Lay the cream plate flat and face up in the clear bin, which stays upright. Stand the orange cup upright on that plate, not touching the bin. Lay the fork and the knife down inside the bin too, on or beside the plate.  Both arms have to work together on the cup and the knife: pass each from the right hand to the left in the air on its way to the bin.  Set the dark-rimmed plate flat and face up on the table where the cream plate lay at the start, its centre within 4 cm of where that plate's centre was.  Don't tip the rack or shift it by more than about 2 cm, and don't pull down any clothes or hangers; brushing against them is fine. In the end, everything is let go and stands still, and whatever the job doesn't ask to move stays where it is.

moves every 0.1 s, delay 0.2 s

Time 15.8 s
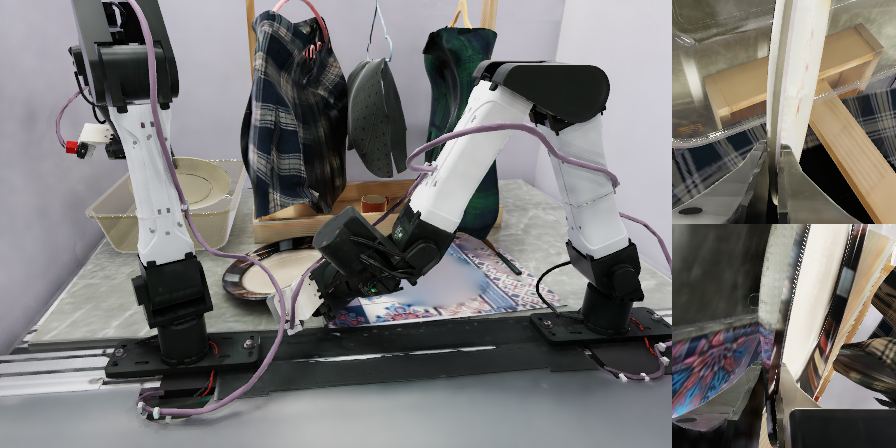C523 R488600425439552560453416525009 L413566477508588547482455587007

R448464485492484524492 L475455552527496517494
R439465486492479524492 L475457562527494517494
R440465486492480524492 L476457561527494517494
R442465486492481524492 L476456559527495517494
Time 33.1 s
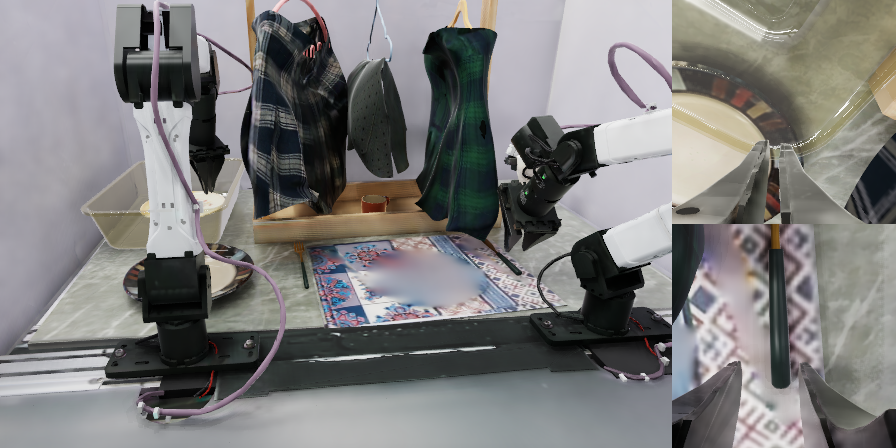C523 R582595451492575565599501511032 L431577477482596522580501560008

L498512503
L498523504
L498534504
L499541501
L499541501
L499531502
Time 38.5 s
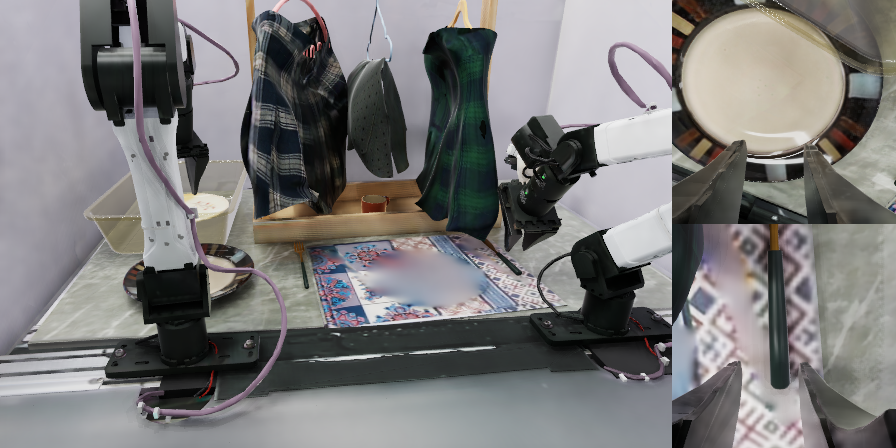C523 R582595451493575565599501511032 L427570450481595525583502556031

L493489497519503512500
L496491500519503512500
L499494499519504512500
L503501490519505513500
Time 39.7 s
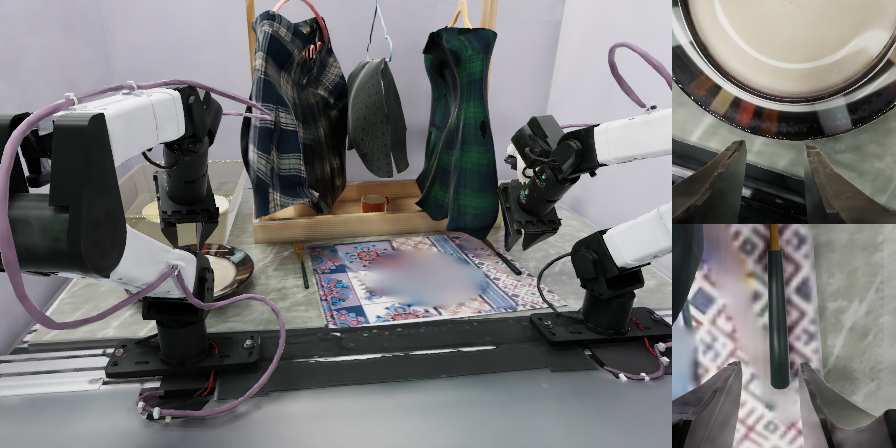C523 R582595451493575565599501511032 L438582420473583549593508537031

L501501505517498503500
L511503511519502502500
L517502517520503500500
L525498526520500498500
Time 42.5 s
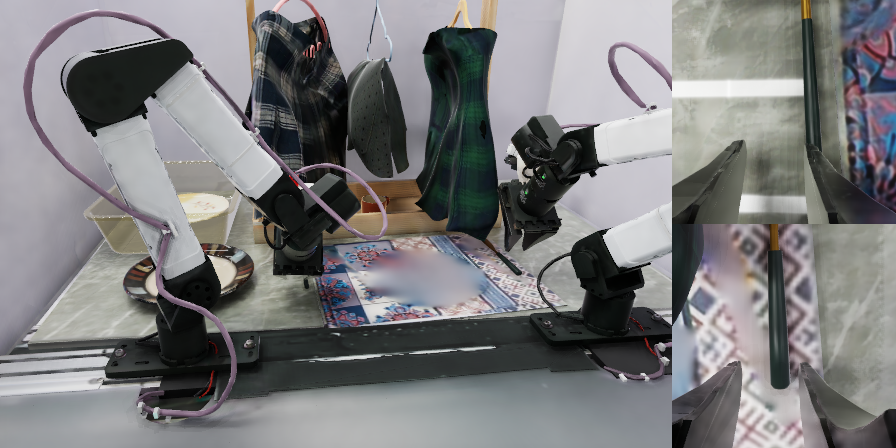C523 R582595451493575565599501511032 L479603439486557581599509511031

L509480518512496493500
L508481517511496494500
L508481517511496494500
L508482516510496493500
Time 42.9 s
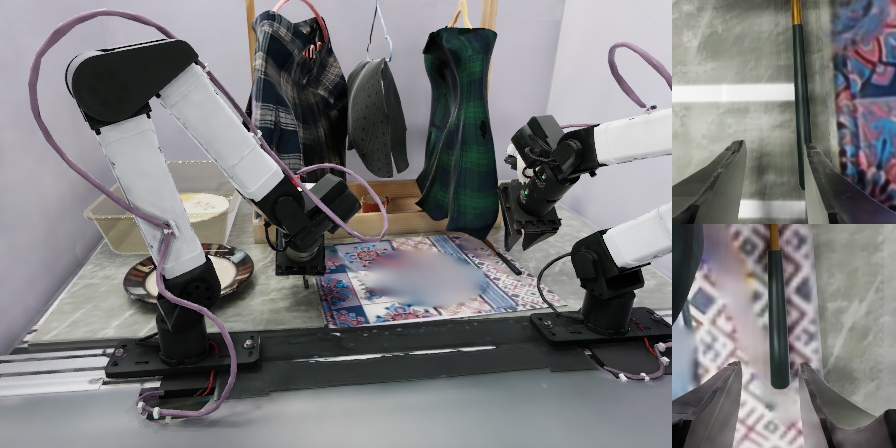C523 R582595451493575565599501511032 L480603440487555582599508510031

L508485513508497494500
L508488510506498494500
L508491507504499495500
L506494505502500496500
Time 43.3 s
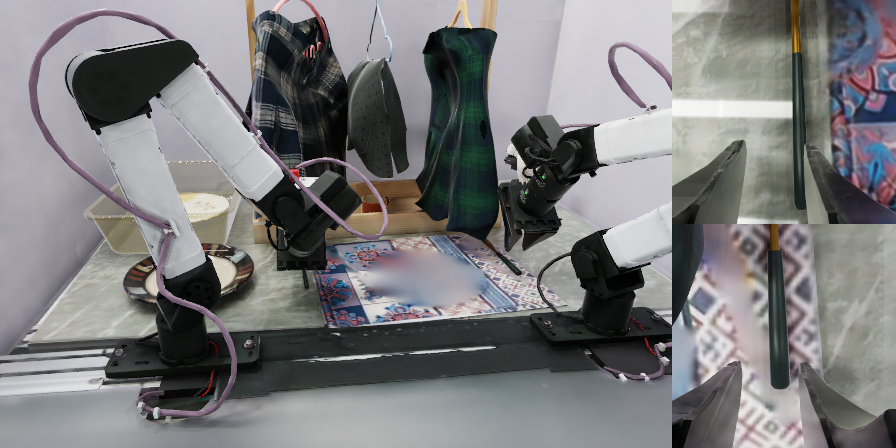C523 R582595451493575565599501511032 L480600442486550585599506513031

L505496503
L504497501
L504498500
L503498500
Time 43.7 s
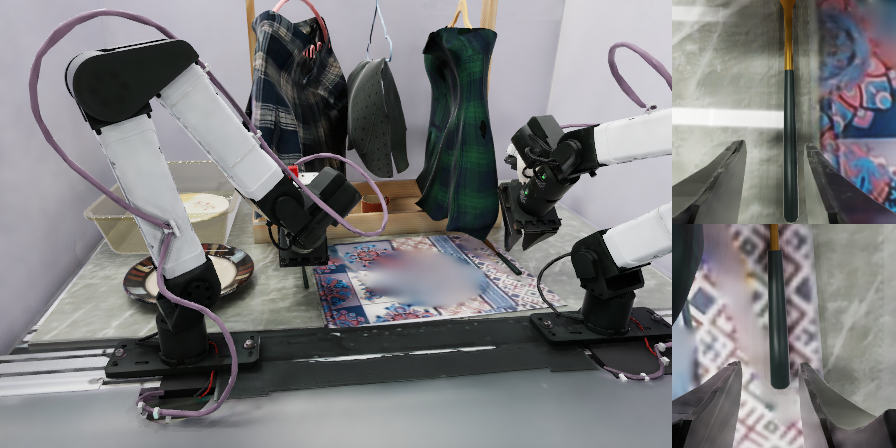C523 R582595451493575565599501511032 L481598444486548587599503515031

L503499499
L502500499
hold
hold
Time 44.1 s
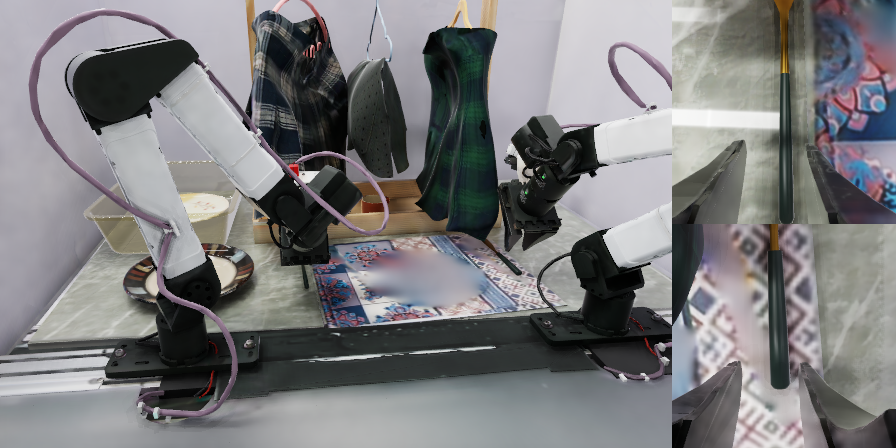C523 R582595451493575565599501511032 L482598444486548587599502515031

L501501498
hold
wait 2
R500503499 L500502501
R501505499 L500502503
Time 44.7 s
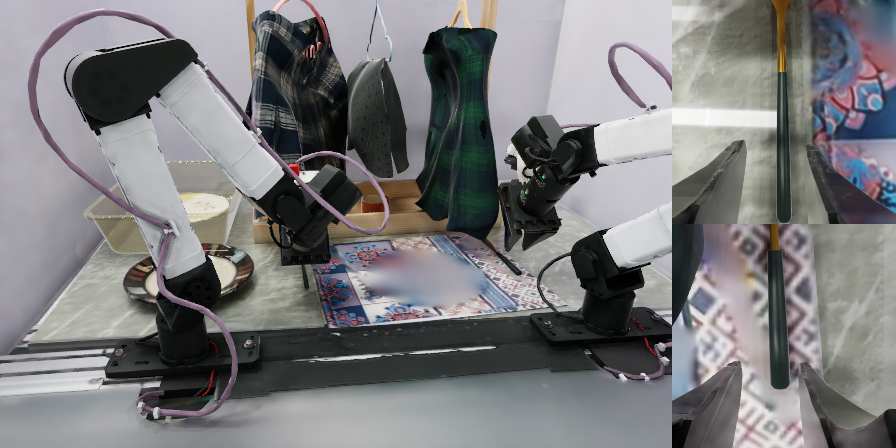C523 R582595451493575565599501511032 L482598444487548587599502514031

R501509498500499500500 L501503505
R501512497 L502504507
R502516495 L502505508
R502516494497498500500 L503505507
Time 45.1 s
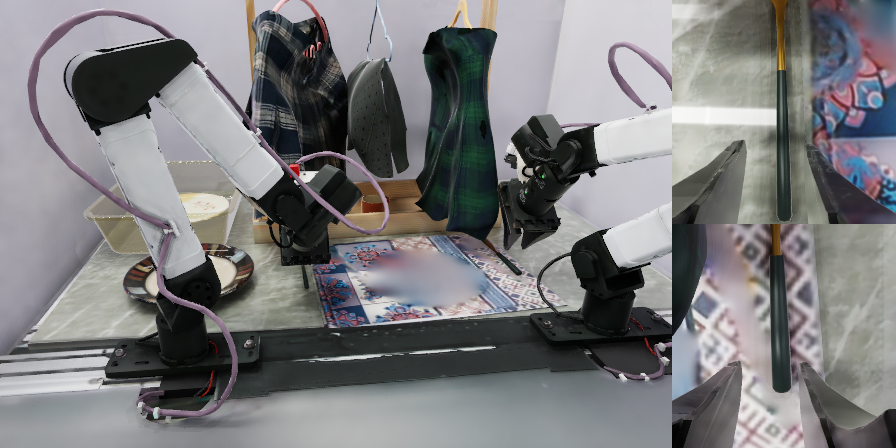C523 R581595452492574566599501511032 L482598444487549586599502514031

R502516494498498500500 L503504507
R501516494498497500500 L503504508
R502518493498498500500 L503505509
R502517493497498500500 L503505508
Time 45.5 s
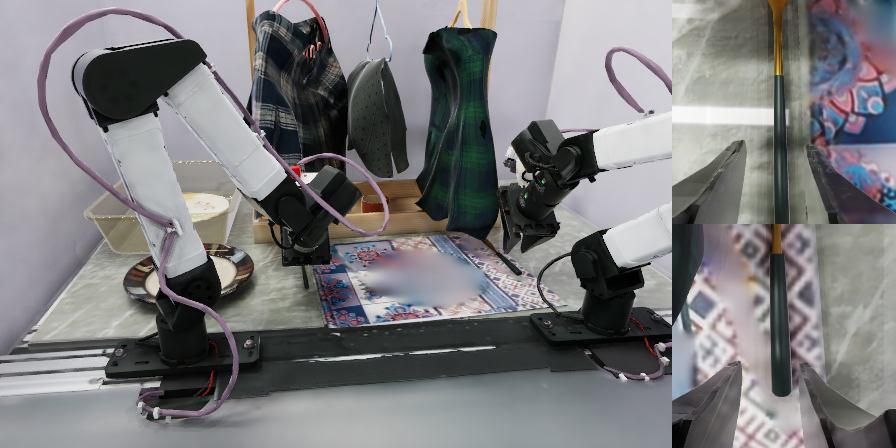C523 R581597452492574566599501512032 L482599445487549586599502514031

R502515494498498500500 L503506507
R501514494 L503507506
R501514494498498500500 L502508505
R501513494497498500500 L501509504
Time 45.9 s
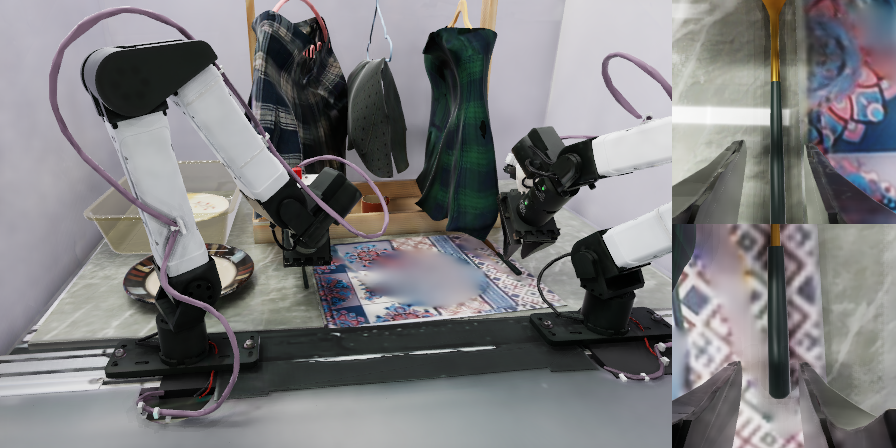C523 R582600451491574566599501513032 L482600447487549586599502514031

R501510495 L500511503
R501509495 L499511502
R501509495 L497513501
R501509494 L496514500
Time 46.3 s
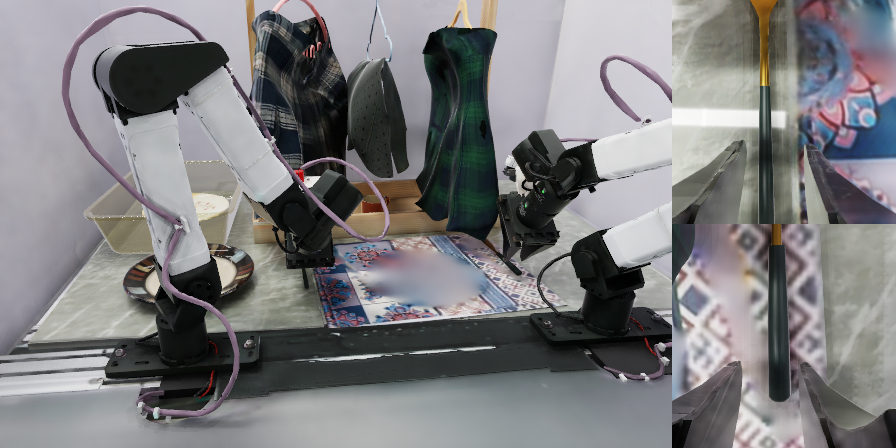C523 R582600451491574566599501513032 L484602448488549587599501513031

R501508495 L495513499
R501505496 L493515498
R501503498 L492516497
L491519497
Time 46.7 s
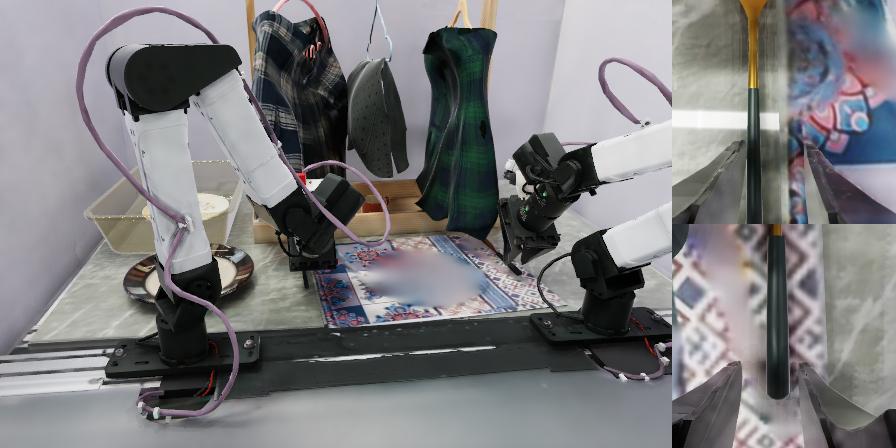C523 R582602450490575565599501514032 L485603449488548587599500513031

L491520496
L491519497
L492518497
L500500500500500500500
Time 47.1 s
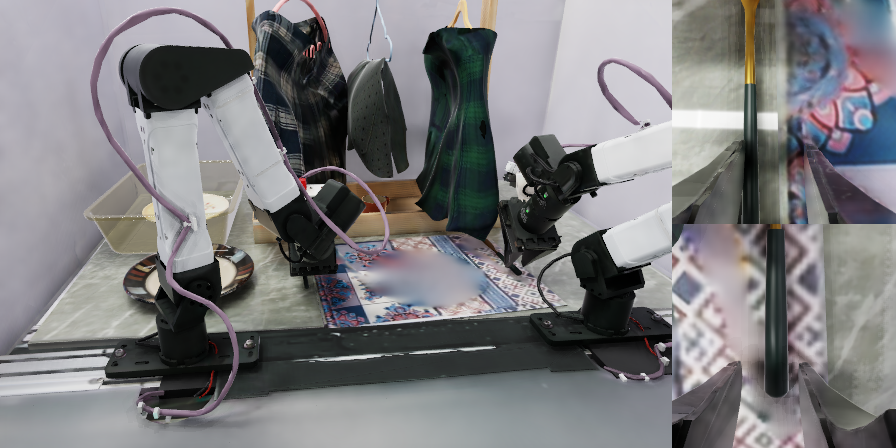C523 R582603450490576564599501515032 L485605449488548587599500514031

L500500500500500500500
L498501499
L499501499
R500505500 L499501500500500500468
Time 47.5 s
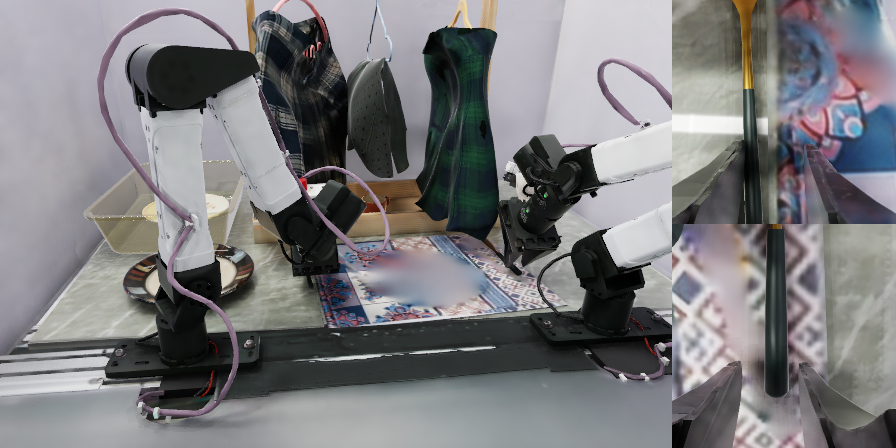C523 R582603450490576564599501515032 L486605450489547588599498514031

R500509500 L499500500500500500468
R500514500 L499500500500500500480
R500515501 L497503498499500501493
R499509503 L497502498499500501493
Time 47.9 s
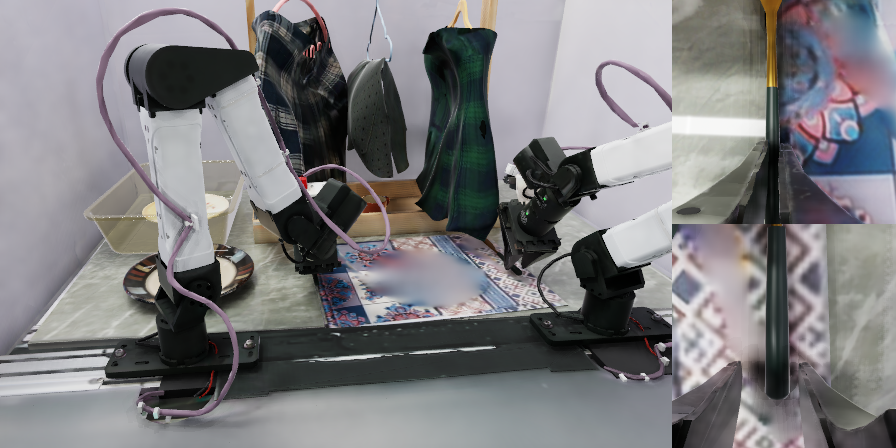C523 R582605449490576564599501515032 L487605450489546588599497514007

R498503505 L497501499500500501493
R499502501501500500468 L498501499
R500503499500500500468 L498501499
R500503498499500500480 L498499499
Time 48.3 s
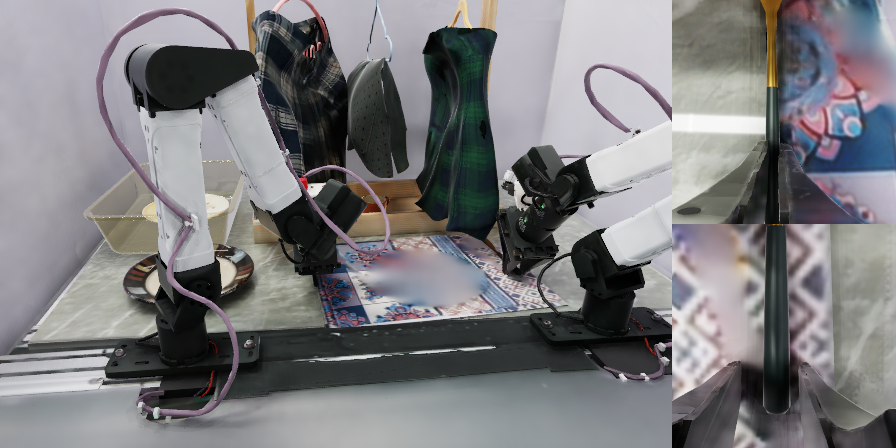C523 R582607450489575565599501515026 L486605450489547588599497514007

R500503497499500500488 L498497498
R501501497498500500488 L498488496
R501499496498500500488 L499481495
R501499496 L499482496
